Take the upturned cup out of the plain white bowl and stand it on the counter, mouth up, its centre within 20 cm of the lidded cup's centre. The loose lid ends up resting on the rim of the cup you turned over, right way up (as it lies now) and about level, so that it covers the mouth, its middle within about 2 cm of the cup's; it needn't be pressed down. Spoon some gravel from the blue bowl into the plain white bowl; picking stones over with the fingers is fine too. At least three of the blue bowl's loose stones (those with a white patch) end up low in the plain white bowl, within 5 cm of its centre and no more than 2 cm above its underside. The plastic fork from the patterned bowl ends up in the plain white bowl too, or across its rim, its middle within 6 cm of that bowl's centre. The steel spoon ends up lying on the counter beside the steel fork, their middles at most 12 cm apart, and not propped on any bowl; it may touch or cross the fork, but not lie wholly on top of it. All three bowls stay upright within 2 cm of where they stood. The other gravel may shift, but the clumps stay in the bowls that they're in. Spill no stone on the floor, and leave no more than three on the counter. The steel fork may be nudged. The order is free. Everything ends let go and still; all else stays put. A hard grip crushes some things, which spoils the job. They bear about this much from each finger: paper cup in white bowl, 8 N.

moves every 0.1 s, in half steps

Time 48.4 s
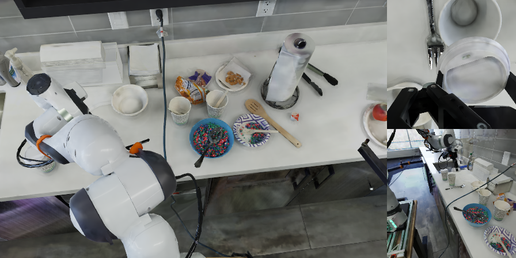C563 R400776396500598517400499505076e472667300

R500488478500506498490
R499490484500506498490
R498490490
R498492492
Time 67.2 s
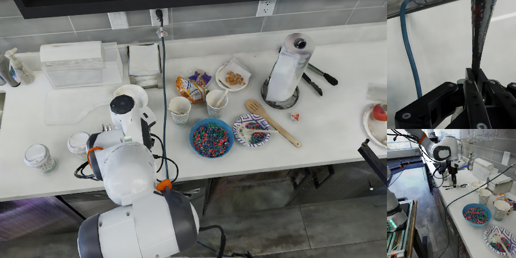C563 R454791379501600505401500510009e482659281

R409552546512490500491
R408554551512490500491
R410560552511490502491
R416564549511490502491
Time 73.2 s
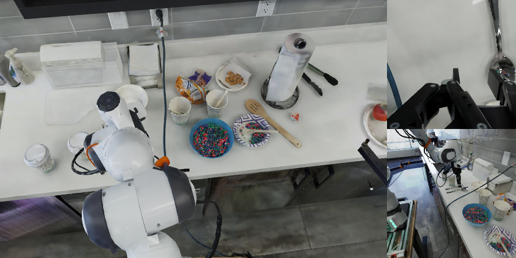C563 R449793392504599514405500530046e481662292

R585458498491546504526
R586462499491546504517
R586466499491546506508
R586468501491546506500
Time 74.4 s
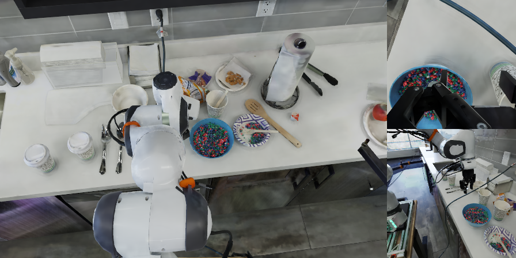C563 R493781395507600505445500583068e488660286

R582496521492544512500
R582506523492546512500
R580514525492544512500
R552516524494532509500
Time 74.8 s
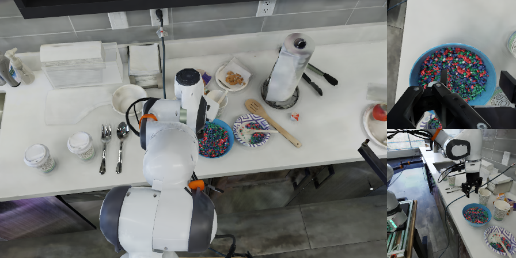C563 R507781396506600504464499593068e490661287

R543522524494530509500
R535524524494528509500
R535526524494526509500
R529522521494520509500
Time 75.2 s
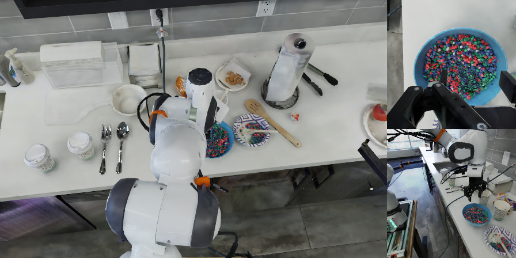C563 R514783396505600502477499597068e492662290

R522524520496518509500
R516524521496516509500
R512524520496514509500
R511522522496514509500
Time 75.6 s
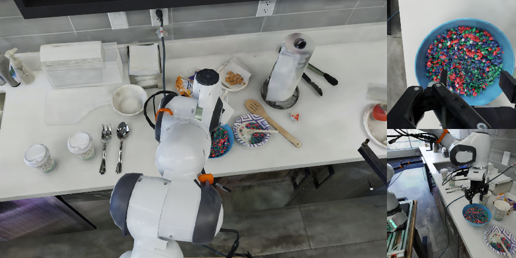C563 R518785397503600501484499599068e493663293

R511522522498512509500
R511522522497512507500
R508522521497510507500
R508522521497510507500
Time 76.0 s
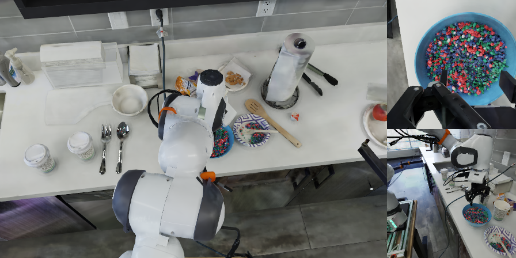C563 R520787397503600500490500599068e494663294

R504518522499508506500
R500516522499504506500
R498512523499502506500
R496510523499502506500
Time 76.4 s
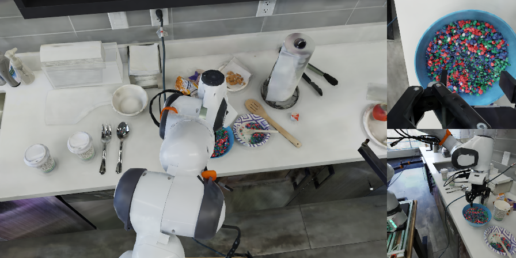C563 R521788397503600500491500600068e494664295

R496510523499502506500
R496510521499502506500
R497510517
R498508513
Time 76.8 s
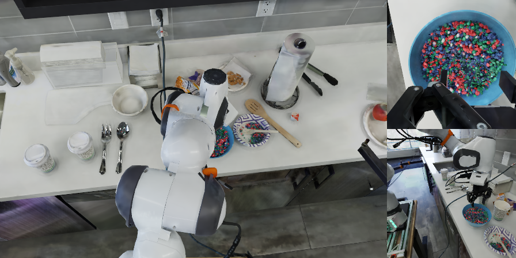C563 R521789399501600500494500600068e495665297

R497504507
hold
R495496497
R496496493
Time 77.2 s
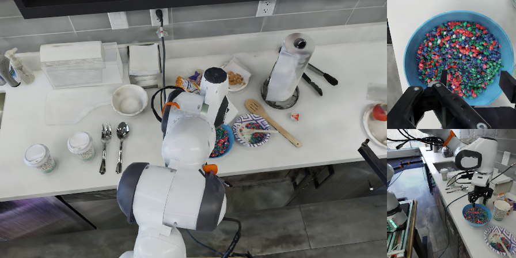C563 R521789400500600500493500600068e495665299

R498496492
R500496492
R501496494
R499496494
R499496496
R499496496
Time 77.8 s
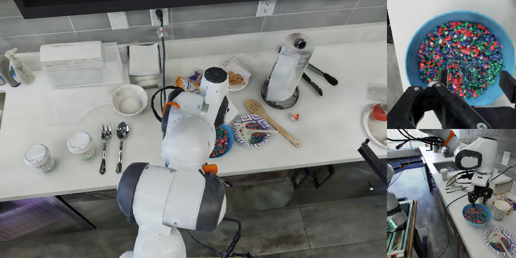C563 R521789400500600499492501600068e495665299

R499496496
R499498496
R499500496
R499502496
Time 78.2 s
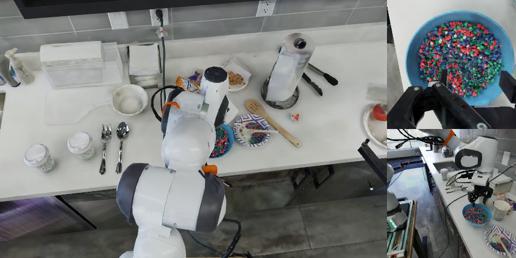C563 R521789400500600499492501600068e495665299

R499502496
R499502496
hold
hold
hold
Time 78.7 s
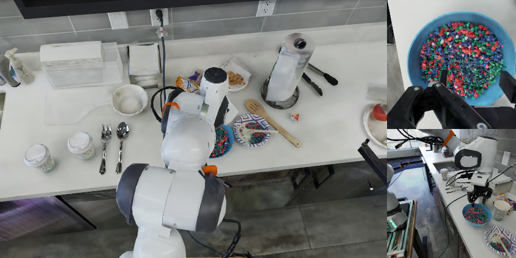C563 R520789399500600499492501600068e495665298

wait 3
R496510501
R494520501
R488546500
R480568502
R479586506
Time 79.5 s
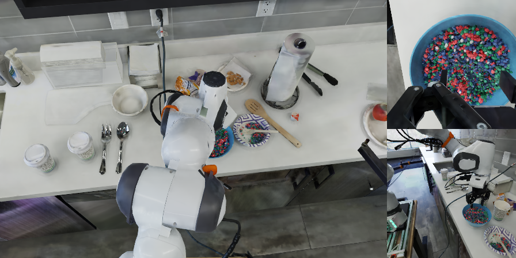C563 R519793397500600499492501600068e495665299

R477594509
R484584513
R491570516
R493550518
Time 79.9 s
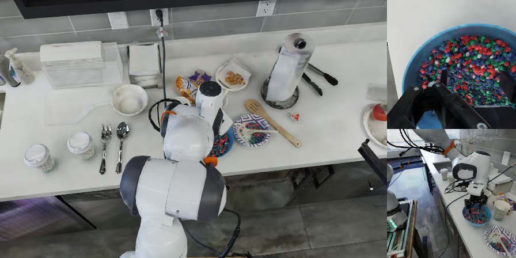C563 R517804397500600498490502600068e496668304

R495536517
R495524517
R495516517
R495512517
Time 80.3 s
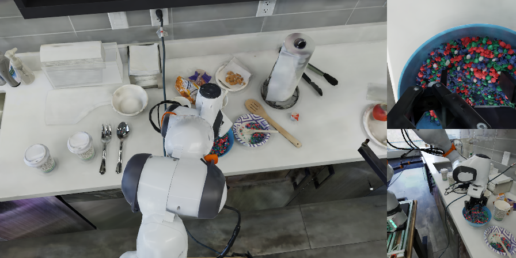C563 R517806397500600498491501600068e496669306

R495512517
R495512515
R496510513
R500506510
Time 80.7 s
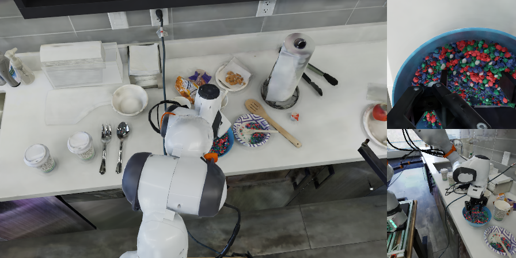C563 R517808398500600500492500600068e496670307

R502502508
R503498506500500500460
R503496504500500500460
R502498500500500500460
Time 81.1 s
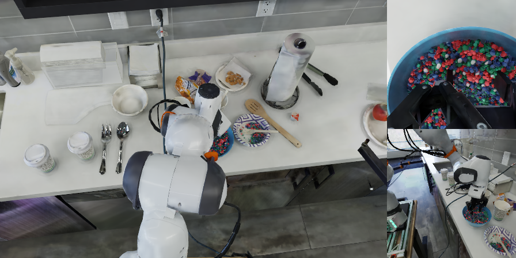C563 R517808399500600500492500600050e496670308

R502498498500500500460
R501500496500500500460
R501500496500500500465
R501500496500500500474
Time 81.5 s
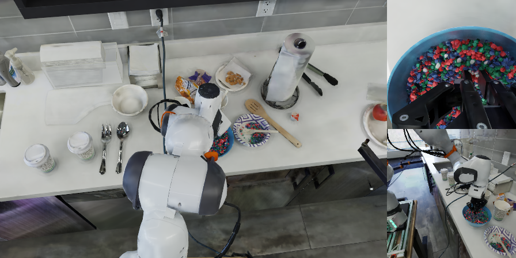C563 R517808399500600500492500600013e496670308

R501500496500500500484
R501500496500500500489
R501500496500500500490
R501500496500500500490
R501500496
R501500496
R499500496
R499500496
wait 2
R500486498
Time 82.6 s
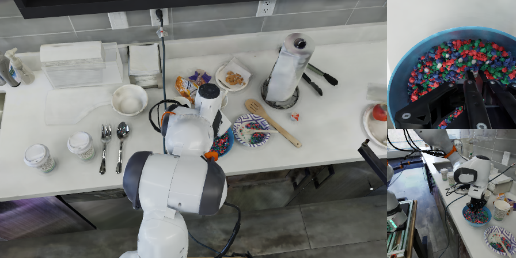C563 R517808399500600500492500600009e496670308

R500474498
R500446500
R500420498
R499428494
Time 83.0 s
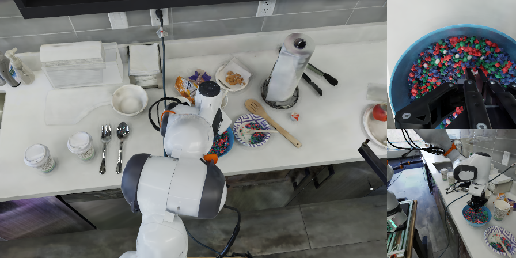C563 R517803400500600501492499600009e496669305

R498446492
R498470492
R498488490
R499496494
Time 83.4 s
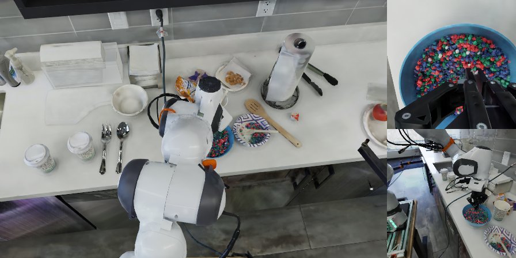C563 R517798399500600501492499600009e495667302

R499498496
hold
R500496502
R500496502
R500496502
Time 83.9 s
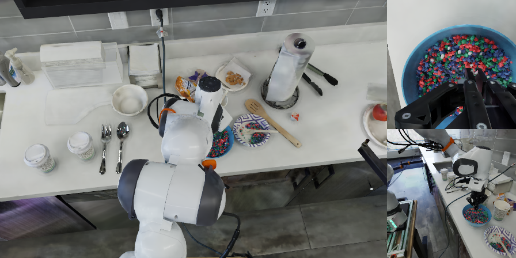C563 R517798398500600500492500600009e495667302

hold
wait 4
R493494504500498500491
R484488503500496500491
R464472505500490500491
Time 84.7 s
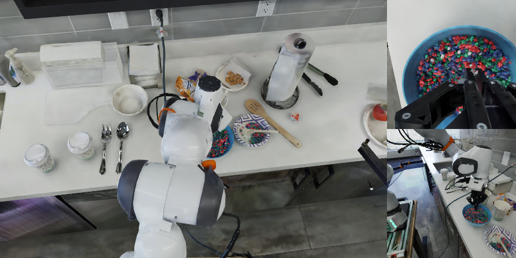C563 R516797399500600500492500600009e494666301

R444458507500486500491
R429446510500482500491
R420440510500478498491
R419440512500478498491
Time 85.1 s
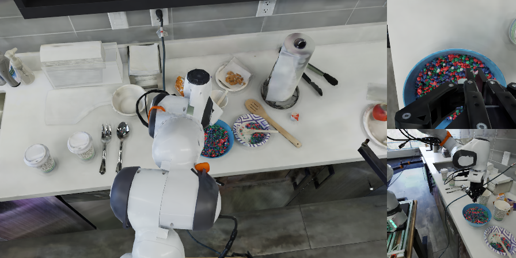C563 R506790400499600500485500599009e492664297

R419442514500478498491
R420448518500478498491
R423452521502478498491
R421458526502478498491
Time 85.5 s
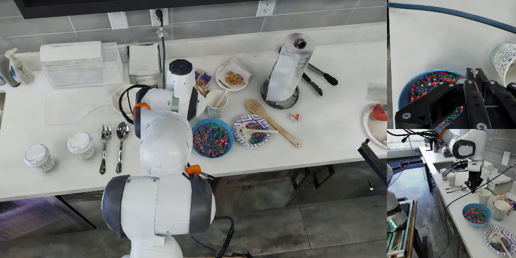C563 R493781402499600500475500597009e489663294

R420462530499476496491
R419470536499476496491
R419474543499476496491
R418484551500478498491
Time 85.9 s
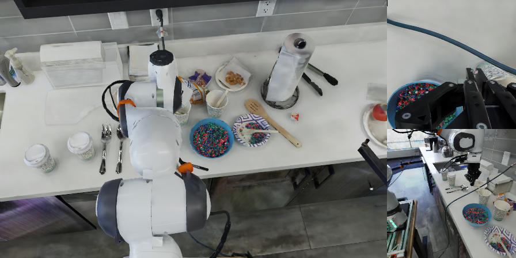C563 R480775405499600500465500594009e487663294

R419494557500478498491
R421508564500478498491
R422516570500478498491
R421524575498478498491
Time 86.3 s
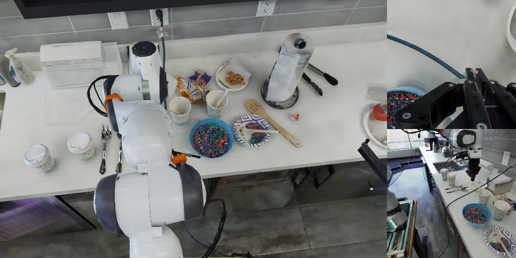C563 R467773411499600501456499590009e485665299

R422530579498476498491
R424538582498476498491
R427544584500476498491
R431552585500476498491
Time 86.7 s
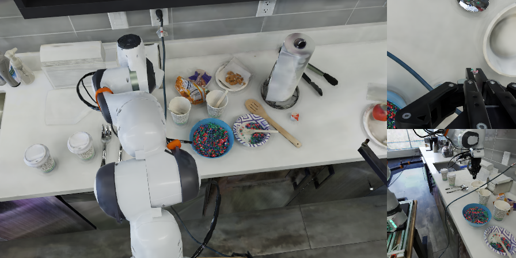C563 R456776420500600500448499585009e482670308

R431556585498476498491
R435564584498476498491
R437568584498476500491
R443578583500476500491
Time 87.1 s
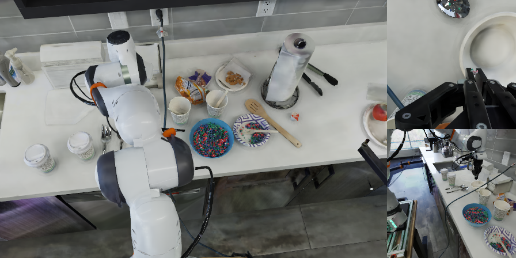C563 R447783428500600500440500580009e479678319

R448584579500476500491
R455592570500476500491
R462600565500476500491
R472602552500480500491
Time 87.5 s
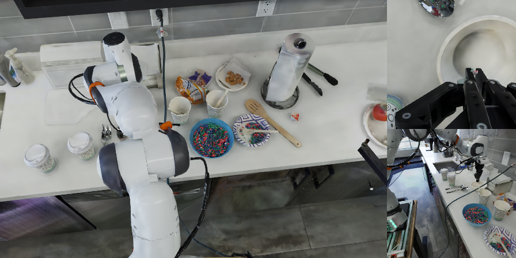C563 R441794435500600499432501573009e477688327

R478596543502484500491
R483586538504488501491
R486572533504490501491
R489560529504492501491
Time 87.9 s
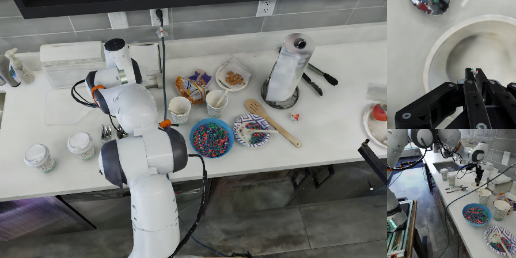C563 R440804437501600497429502571009e475694332

R491552526506494501491
R493546526506494501491
R492542524506494501491
R494540522506496501491
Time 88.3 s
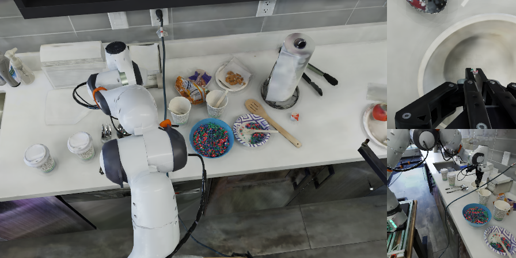C563 R439808438501600497429502570009e475697334

R494540522506496501491
R494540522506496501491
R496536521506496501491
R496530521506496501491
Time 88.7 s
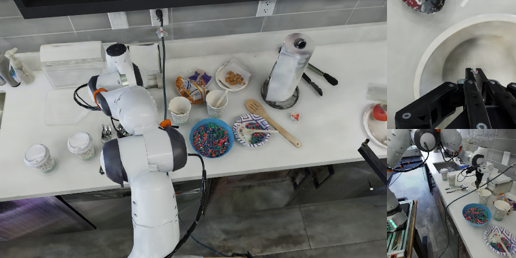C563 R439811438500600497429502570009e475698335

R496526521506496501491
R498522521506496501491
R498520519506496501491
R497520517
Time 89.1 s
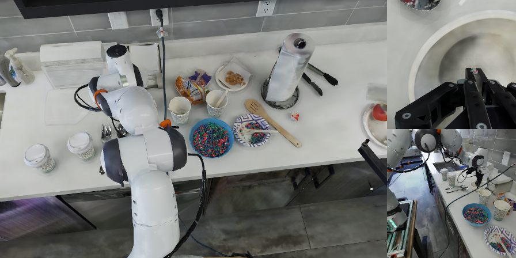C563 R439813439500600499428501570009e475699335

R498514511
R499508506502498500531
R501500504500498500531
R500496500500500498530
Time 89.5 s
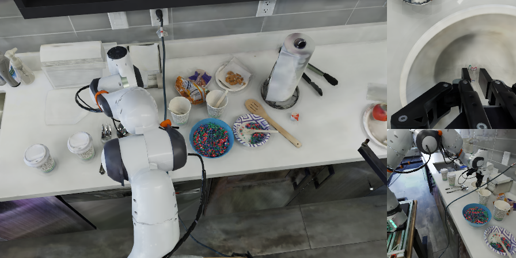C563 R439815441500600500427500569024e475701336

R500496498500500498521
R501498496498500498512
R501498494
R503498495
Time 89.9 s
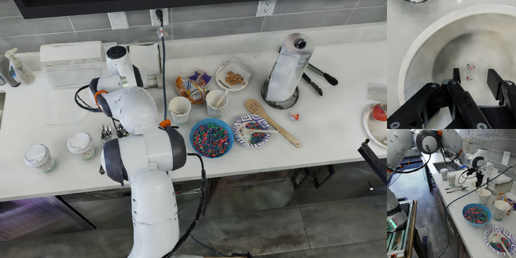C563 R438814441500600501427499568040e475701336

R503498495
R503498495
R501498496
hold
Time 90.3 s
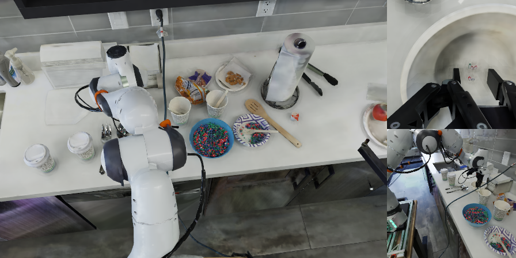C563 R439814440500600500427500569040e475701336

hold
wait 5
R500490500
R500480500500498502500
R500454498500494502500
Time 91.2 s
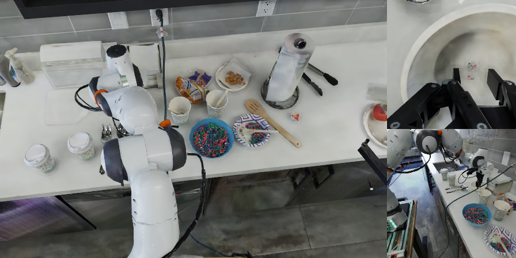C563 R439813441500600500427501568040e475700336

R499430496500492500500
R502406491500488500500
R506392487500486502500
R515392481498480502500
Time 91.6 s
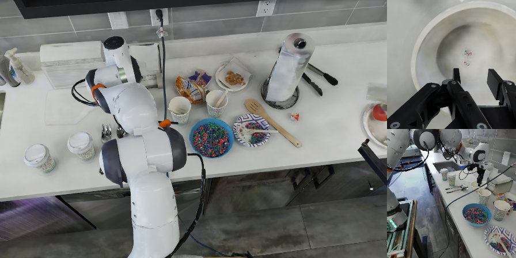C563 R440802442502600501424501565040e475696333

R525398473498476502500
R542410465497470505495
R555420459497466505495
R567434448497464505500
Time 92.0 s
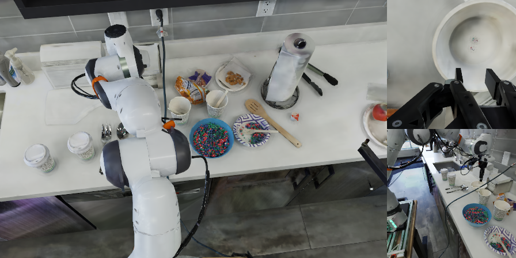C563 R446788441502600501415502553035e478690329

R572442441497464505500
R575450436497462505500
R577456434497462505500
R581462433497462505500
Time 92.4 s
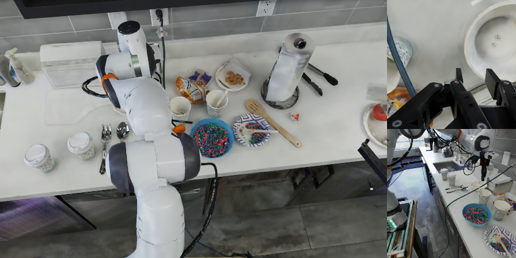C563 R456782438502600500408502539035e483683324

R581466433497462505500
R583472435499462506500
R581476437499462506500
R582480441501462506500
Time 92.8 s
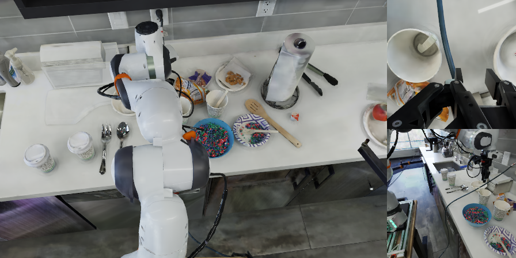C563 R472777431502600499402502519035e489677318

R581482443501462506500
R581484447503462506500
R580486452503460506500
R581488454505460505500
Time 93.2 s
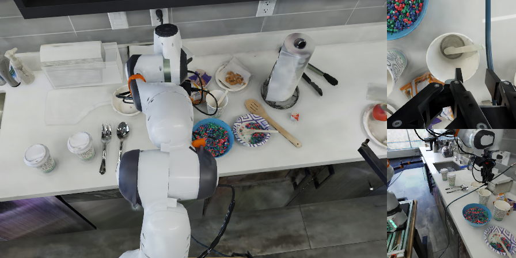C563 R487775426502600497400502500035e493673313

R579492458505462505500
R580494460505462505500
R580496462507462505500
R582496463507462505500
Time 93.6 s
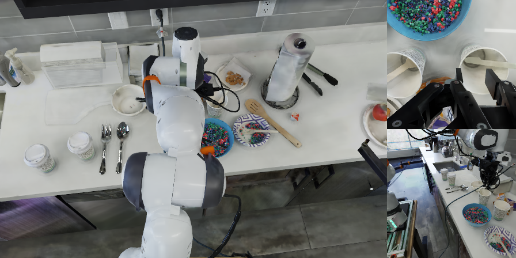C563 R501774422502600497402501481035e496671309

R583498465507462505500
R583498467507462505500
R584500469507462505500
R586500471507462505500
